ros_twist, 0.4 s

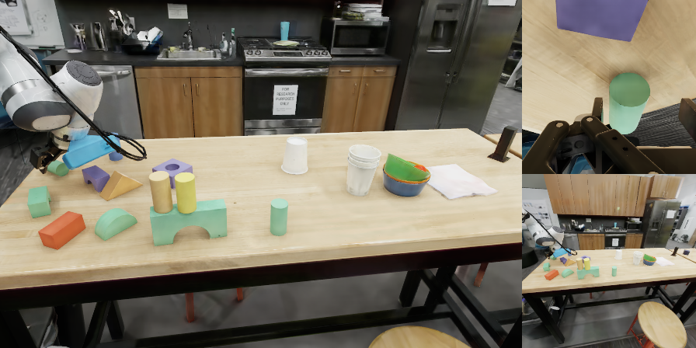R 696 131 39, 25 56 -79, -91 42 1, 71. Camera -56 -476 487, 87 7 -50, 9 -100 3

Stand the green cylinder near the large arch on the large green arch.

twist: {linear: {x: 0.004, y: 0.009, z: -0.011}, angular: {x: 0.00, y: 0.00, z: 0.00}}
gripper: {position: 0.072}
